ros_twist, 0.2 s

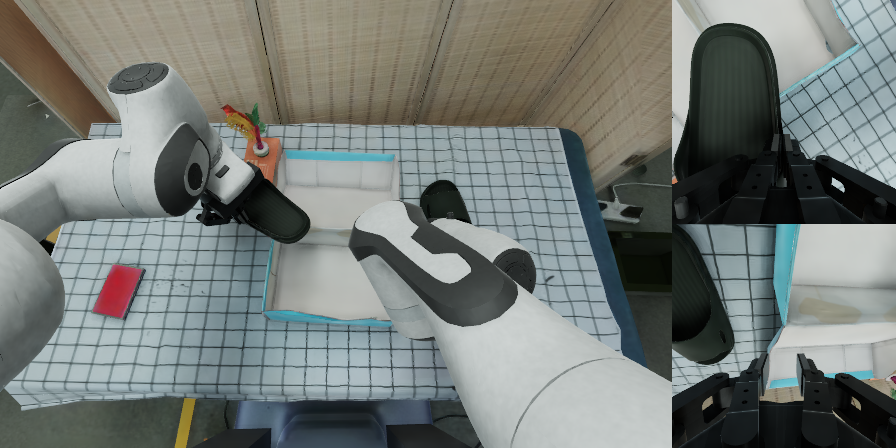R 489 -181 188, 52 15 -84, -3 99 16, 26. L 513 148 220, -10 -11 -99, -80 61 1, 3. Camera 230 -35 861, 38 0 -93, -2 -100 -1

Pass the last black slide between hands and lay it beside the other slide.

right_twist: {linear: {x: -0.020, y: 0.123, z: 0.069}, angular: {x: -0.07, y: 0.02, z: 0.13}}
right_gripper: {position: 0.026}
left_twist: {linear: {x: 0.006, y: -0.142, z: -0.010}, angular: {x: -0.04, y: 0.02, z: -0.70}}
left_gripper: {position: 0.000}
